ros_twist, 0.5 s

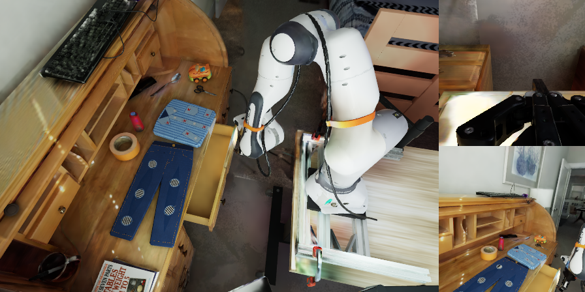R 346 -182 47, 16 1 -99, 4 100 2, 0. Camera 315 458 1109, 11 -52 -85, -98 -20 0

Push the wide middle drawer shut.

twist: {linear: {x: 0.144, y: -0.006, z: -0.002}, angular: {x: 0.00, y: -0.19, z: 0.01}}
gripper: {position: 0.000}
